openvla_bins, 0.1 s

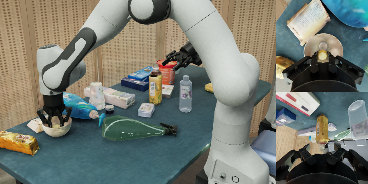R 149 -124 1548, -77 59 -24, 51 34 -79, 85. L -324 141 1270, 0 92 38, 99 -6 15, 30. Camera 654, 0 -92 -38

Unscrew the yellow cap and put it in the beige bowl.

128 128 128 128 128 128 255 128 128 128 128 128 128 1
